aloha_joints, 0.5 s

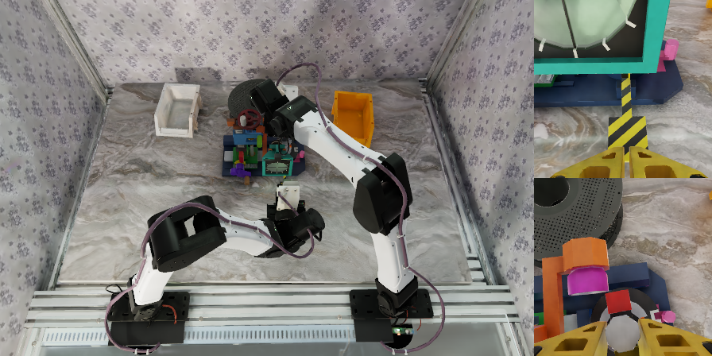R joints 38 118 110 -53 26 37, 441 -47 180, 61 -7 -79, -11 -99 0, 15. L joints -71 118 60 12 -61 -41, 290 -47 66, 94 -1 -35, -1 -100 -1, 0. Camera -161 -6 947, 49 1 -87, -1 -100 -1
[-1.236, 2.052, 1.040, 0.215, -1.059, -0.720, 0.00, 0.671, 2.064, 1.924, -0.920, 0.448, 0.651, 0.16]

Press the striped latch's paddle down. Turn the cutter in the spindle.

[-1.236, 2.052, 1.040, 0.215, -1.059, -0.720, 0.00, 0.670, 2.062, 1.871, -0.870, 0.452, 0.650, 0.00]
